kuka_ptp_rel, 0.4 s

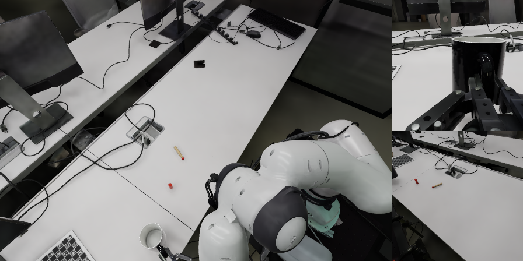R joints 58 69 42 -105 -114 61 -22, 211 543 109, 100 -2 -6, -2 -100 -4, 15. Camera 138 455 929, 39 -35 -85, -67 -74 0

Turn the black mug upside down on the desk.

PTP_REL {A1 -0.45, A2 1.41, A3 0.86, A4 0.83, A5 -1.81, A6 -1.50, A7 15.51}
GRIP(0.0)
